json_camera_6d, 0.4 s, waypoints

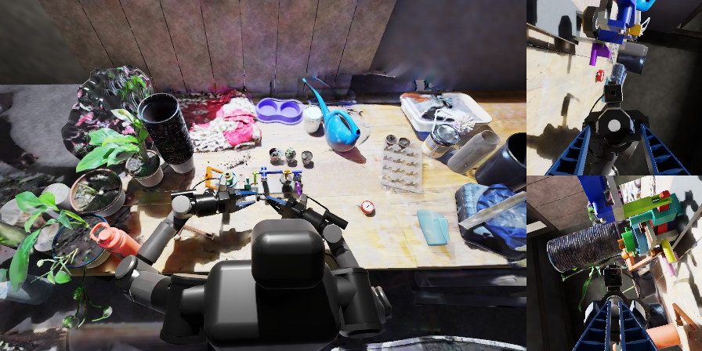R 22 97 1112, -84 -46 29, -14 69 71, 8. L -40 91 1105, 94 -13 31, 13 -69 -71, 48. Camera 1154, 1 -51 -86
{"right": {"position": [0.022, 0.097, 1.112], "rotation": [0.525, -0.554, 0.647, -0.138, 0.694, 0.706], "gripper": 0.008}, "left": {"position": [-0.040, 0.091, 1.105], "rotation": [-0.306, -0.714, 0.630, 0.135, -0.687, -0.714], "gripper": 0.048}}

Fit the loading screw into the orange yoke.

{"right": {"position": [0.022, 0.097, 1.112], "rotation": [0.525, -0.554, 0.646, -0.137, 0.694, 0.707], "gripper": 0.000}, "left": {"position": [-0.028, 0.088, 1.110], "rotation": [-0.306, -0.713, 0.631, 0.137, -0.689, -0.712], "gripper": 0.044}}
